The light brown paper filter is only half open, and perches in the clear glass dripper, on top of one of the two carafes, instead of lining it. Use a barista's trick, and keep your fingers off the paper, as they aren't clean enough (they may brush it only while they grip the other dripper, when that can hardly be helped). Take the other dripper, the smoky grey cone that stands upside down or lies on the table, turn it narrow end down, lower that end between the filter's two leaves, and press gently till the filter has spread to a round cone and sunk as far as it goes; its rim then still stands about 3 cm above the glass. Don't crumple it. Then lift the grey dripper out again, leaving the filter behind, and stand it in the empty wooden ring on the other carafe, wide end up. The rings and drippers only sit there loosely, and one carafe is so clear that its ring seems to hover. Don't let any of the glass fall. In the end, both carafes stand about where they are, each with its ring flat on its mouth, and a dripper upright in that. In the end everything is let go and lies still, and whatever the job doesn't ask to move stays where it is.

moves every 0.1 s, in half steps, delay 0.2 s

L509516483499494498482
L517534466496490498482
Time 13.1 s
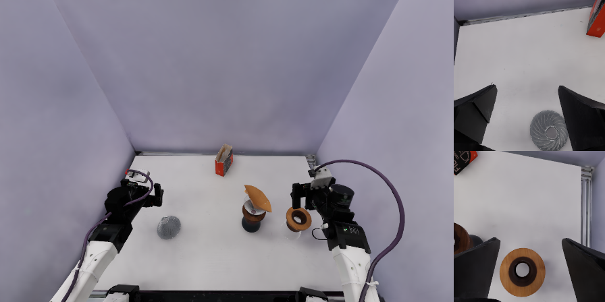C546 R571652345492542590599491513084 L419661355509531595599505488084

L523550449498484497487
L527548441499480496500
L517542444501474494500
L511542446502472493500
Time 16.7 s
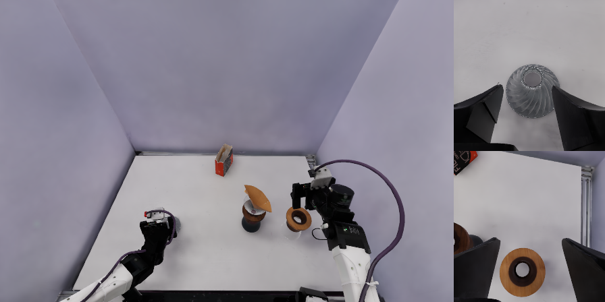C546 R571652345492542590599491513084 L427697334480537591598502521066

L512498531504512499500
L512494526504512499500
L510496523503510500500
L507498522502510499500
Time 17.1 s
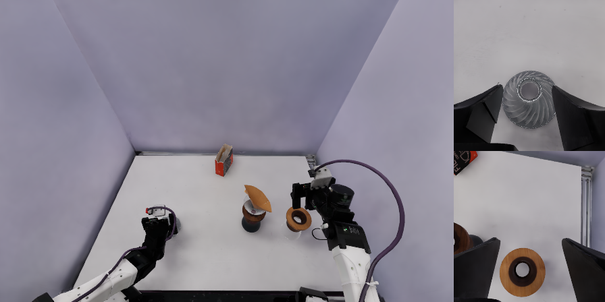C546 R571652345492542590599491513084 L427698338481536592598501519066

L506500523500508500500
L507498522500508500500
L509492518503510500500
L512486516504510499500
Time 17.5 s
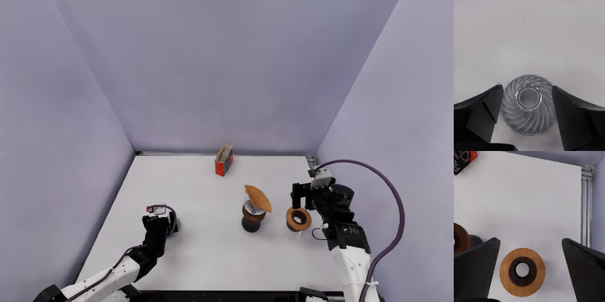C546 R571652345492542590599491513084 L427699340481536591598501520066

L511484514504510499500
L510488510502508499500
L509490508500508500500
L507490509500508500500
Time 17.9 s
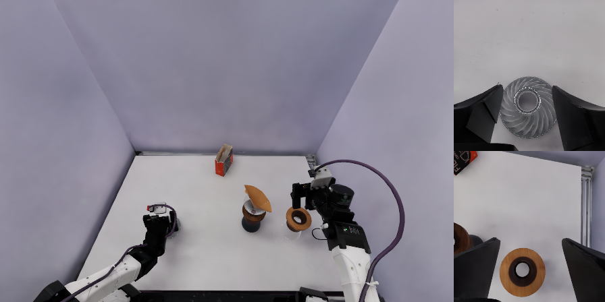C546 R571652345492542590599491513084 L427699341482535592598501519066

L506490508500506500500
L506490508
L508488507
L505488506
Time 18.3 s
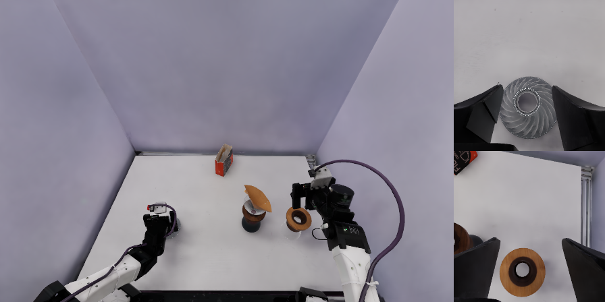C546 R571652345492542590599491513084 L427699341484536592599501516066

L504492505
hold
hold
hold
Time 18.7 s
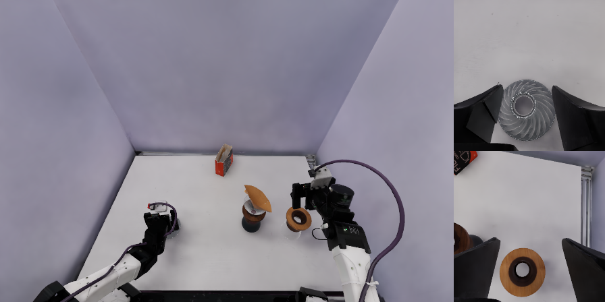C546 R571652345492542590599491513084 L428698342486535592599500515066

hold
hold
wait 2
L499500498500500500460
L499500498500500500460
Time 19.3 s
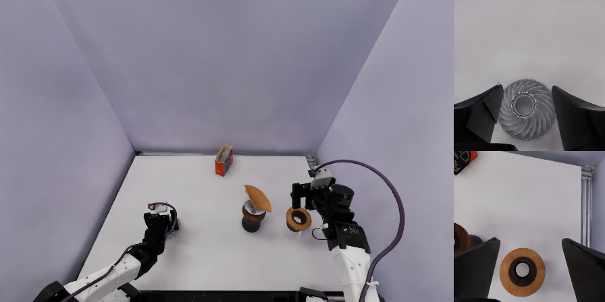C546 R571652345492542590599491513084 L428698342485536592599501515066

L499500498500500500460
L500500500500500500466
L500500500500500500466
L500500500500500500466
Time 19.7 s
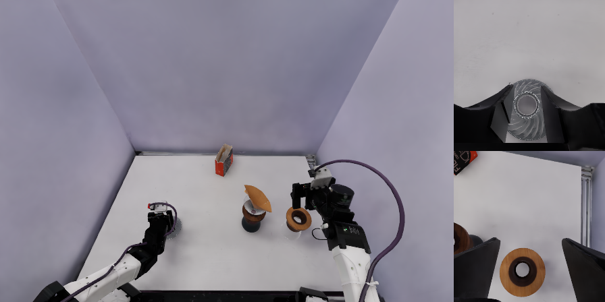C546 R571652345492542590599491513084 L428698342485536592599501515036

R488484497502500506460 L503488500502500496490
R477466493504498512460 L506478501502500493490
R453444488507498522464 L520458502507500479490
R435418482509496531490 L535438509512500463490
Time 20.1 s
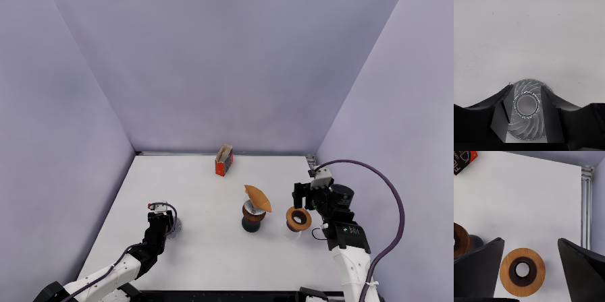C546 R570653345491543590599493513046 L428698342485536592599501515036

R422404477513496533494 L545430513516500452490
R419406472511496534500 L547434512517500446490
R438432475507500528500 L542456508511500456490
R439444474504500528500 L542464505510502454490
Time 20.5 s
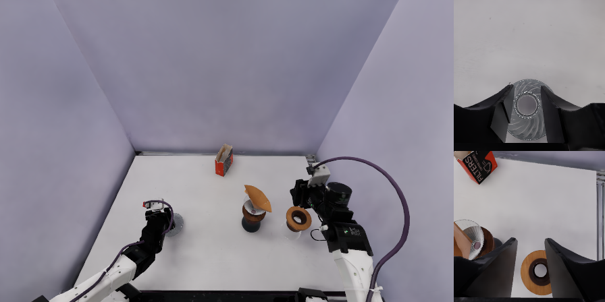C546 R559643343482538591598504518037 L431690343489533594597485517036

R438448475502502529500 L548460506510502451490
R446454476504502525500 L543458507512502457490
R441448473505500526500 L546450507514502453490
R439448471504502528500 L547446509513504449490
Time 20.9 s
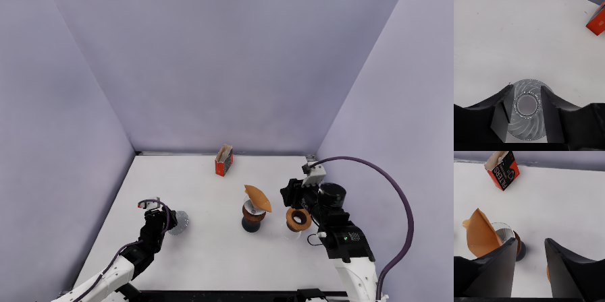C546 R548639339474536589596516522037 L434688343493534594593468518036

R446452476504502525500 L542450508513504455490
R441454473504500525500 L543450507513504452490
R441458473504502528500 L543450507513502449490
R452460477504504525500 L541454506512502453490
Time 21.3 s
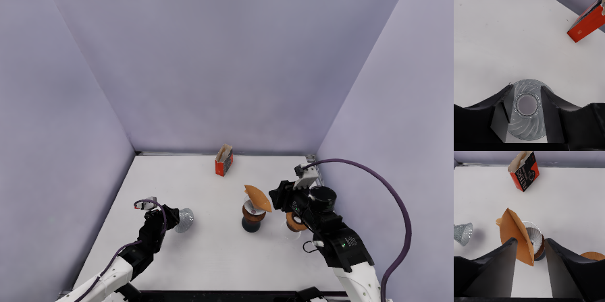C546 R538636335467534588594525525037 L438685343499532595586452517036

R442464474504502528500 L543452507512504450490
R442466474503504530500 L545450506514504446490
R450468481504504528500 L541450506515504451490
R441474480502502529500 L542446505515504448490
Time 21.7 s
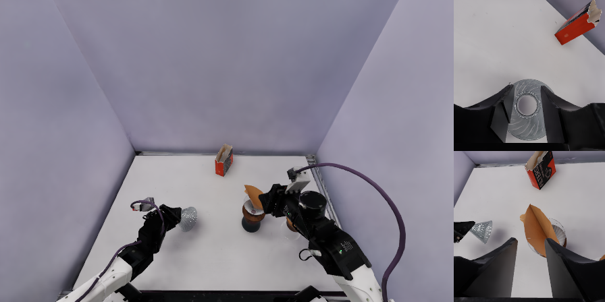C546 R528635330462532587590534527037 L442684342503532595577438519036

R441486483501502530500 L544448504514504446490
R449492487500504526500 L540454502513504452490
R438500482497500528500 L541456501512506447490
R436498486496502531500 L540460499511506446490
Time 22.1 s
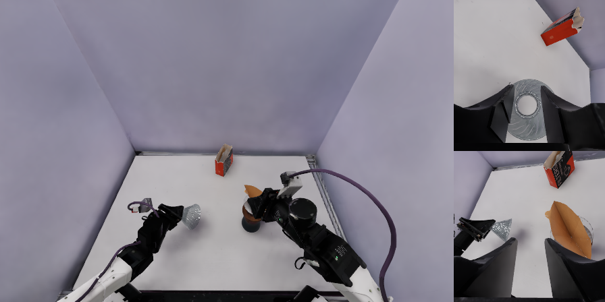C546 R517634325454529584584544531037 L445680343508529595564425518036

R444496490498502530500 L534464499510506451490
R438504492496500531500 L535470496508506448490
R435508495494502535500 L535478493505506448490
R442508497495502529500 L532482493504506454490
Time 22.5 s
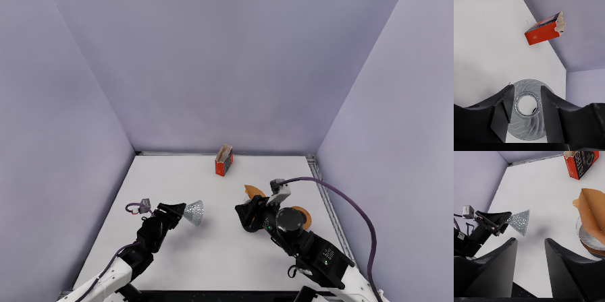C546 R508635321449526582578554532037 L448677343513525596548414516036

R433520499491498530500 L532482493505508451490
R437522506490500533500 L535482493503508449490
R445518507492500529500 L531484494504508454490
R448520508492498529500 L529482492503508455490
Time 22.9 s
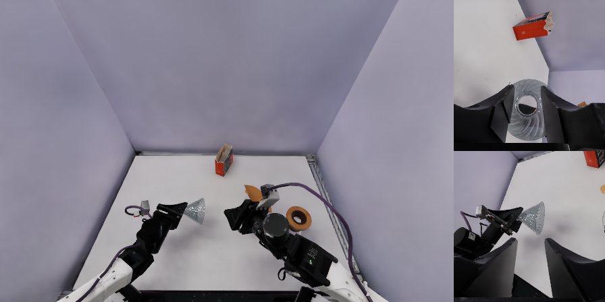C546 R499642320445526579572563530037 L451675343517523596531406517036

R453510511494498528500 L529480492504508456490
R457508510495498526500 L528478491504508459490
R459508509496496524500 L527482489505508464490
R468500505498496520500 L523486490505508471490
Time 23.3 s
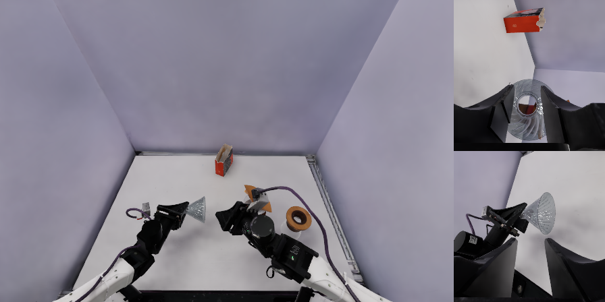C546 R492649322442526578567570526037 L454674343522521595516403518036

R474498505498496517500 L521486491505508471490
R477494506499496516500 L521486491505508474490
R478498507500496513500 L521484491505508474490
R480504510499498511500 L520484490505510474490
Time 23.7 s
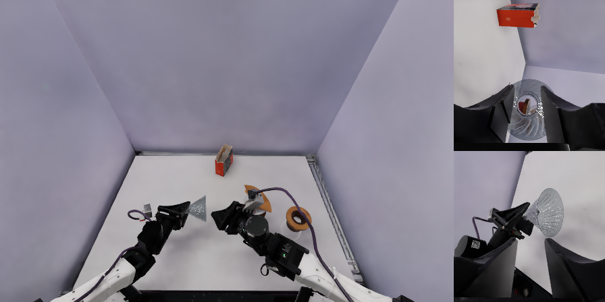C546 R489651323440524576562574525037 L455674342524519595506402518036

R482504509499498508500 L520484490505510474490
R482502509500498510500 L520486490505510474490
R485500509500498510500 L518486491504508476490
R489498506499498508500 L515488491505506481490
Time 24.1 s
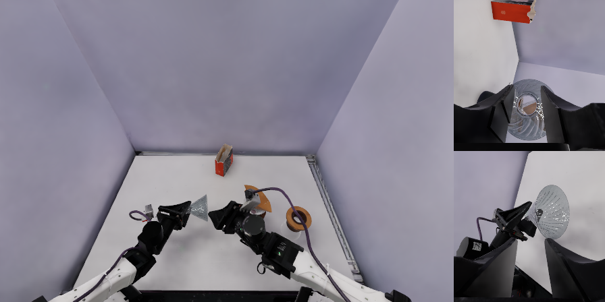C546 R486653324439524576561576525037 L457673342527517595499402518036

R494494505501498507500 L513490490506506485490
R496492505501500507500 L511492491506506488490
R496492505501500507500 L508494491504506489490
R499492506 L508494491505506491490
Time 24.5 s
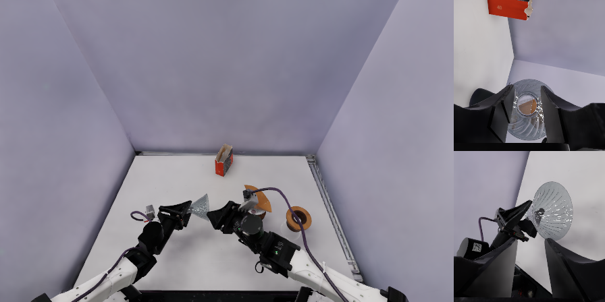C546 R485653324438524575559577525037 L458672342528516595495402518036

R498496504 L508492491504504492490
L506488495505504494490
L506486498504502495490
L501490502
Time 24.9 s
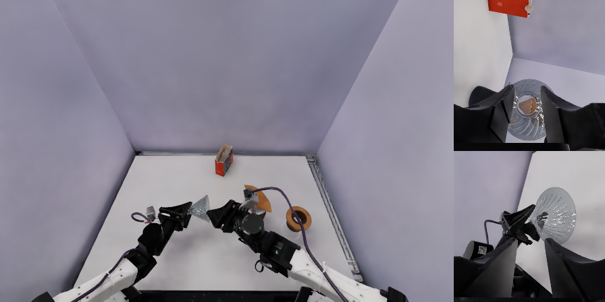C546 R485652325438522575557578525037 L459672341531515594492402518036

hold
hold
hold
hold
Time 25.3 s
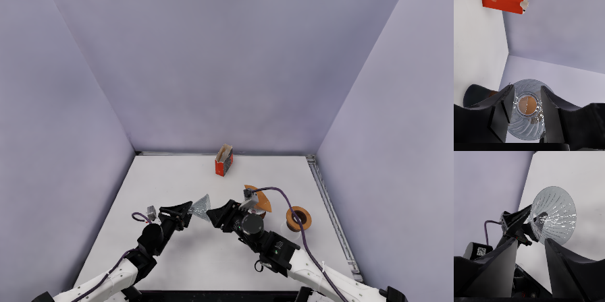C546 R485652325438522575557578525037 L459671341531513594490402516036

R493504513
R482508526
R474510538
R471500541
R473478537505498506500
R475458532509496511500
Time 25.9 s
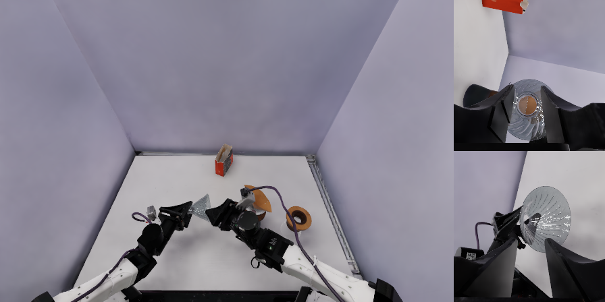C546 R482660329439527574560577521037 L459671341531513594490402517036

R480452526510498510500
R482454522510498510500
R482458519509498508500
R482460522509498508500
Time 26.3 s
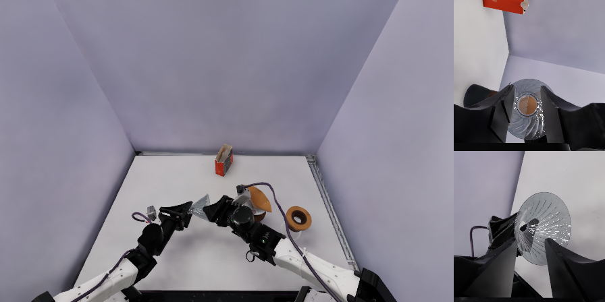C546 R480660332438526574559578522037 L459671341531513594490402517035

R483462524508498507500
R483462524508500507500
R486460518509500505500
R490458513509500505500
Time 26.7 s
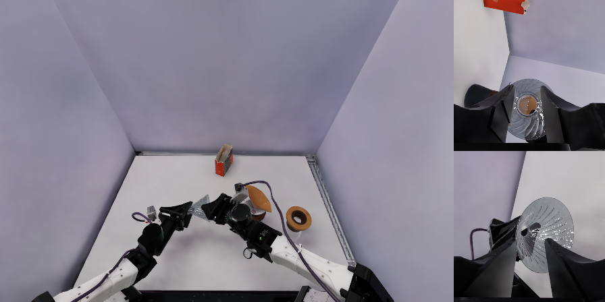C546 R478661335438526574558578522037 L459671341531514594491402517035

R492458509509500505500
R493456508509500505500
R493458508509500505500
R493458508509498505500 L500496500
R495464506508498504500
